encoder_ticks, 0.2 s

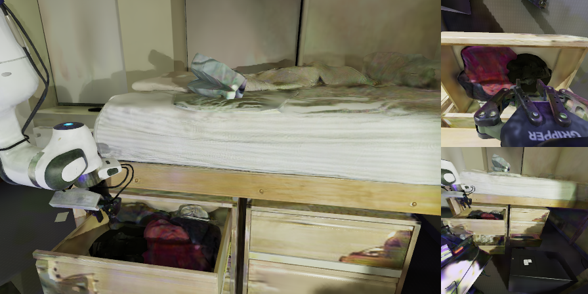R joints 28 13 -1 -152 8 179 -8, 431 207 -343, 21 9 -97, -44 90 -1, 38. Camera 70 -501 135, 78 55 -31, 58 -82 0
2371,2197,2037,317,2139,4086,1956,38

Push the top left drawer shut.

2234,2153,2132,185,2168,4159,1938,10
